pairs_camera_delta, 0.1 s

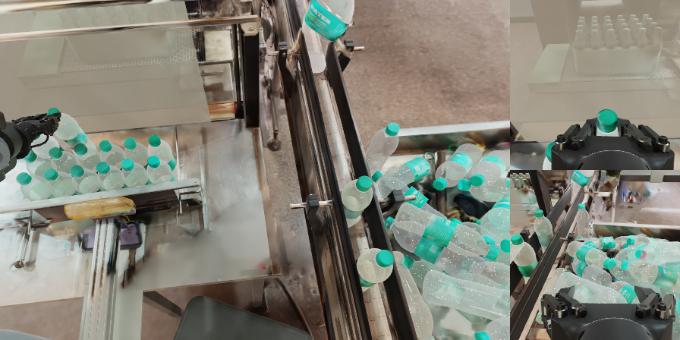R 534 279 505, -18 -40 90, 98 -18 11, 89. L -538 -147 904, -5 -45 89, 100 -6 3, 30. Camera 984, 0 -48 -87

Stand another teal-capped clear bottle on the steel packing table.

L: position x=-10 y=+27 z=+26 rotation rx=-0.7 ry=-0.2 rz=+0.1 grip=-30
